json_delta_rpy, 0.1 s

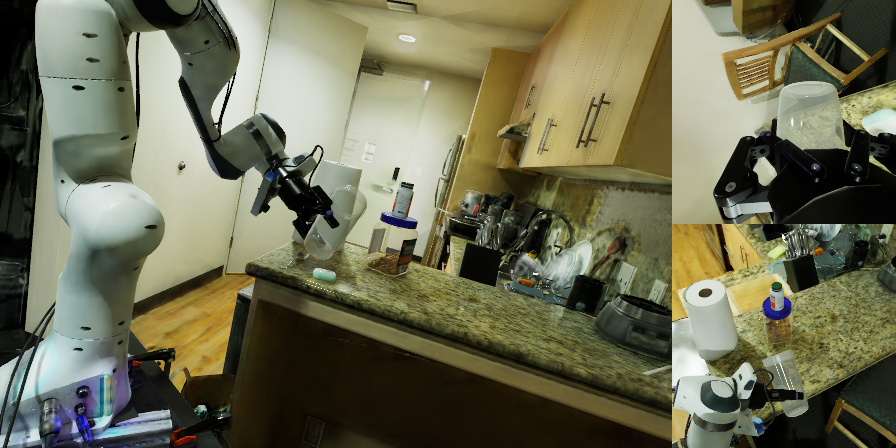R 460 -45 132, 22 -82 -53, 29 57 -77, 82. Camera -206 -666 345, 72 66 -19, 69 -69 22

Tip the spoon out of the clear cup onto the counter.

{"arm": {"position": {"x": 8.9, "y": -3.6, "z": -0.4}, "rotation": {"roll": 0.7, "pitch": -2.0, "yaw": -0.3}, "grip": 0.46}}
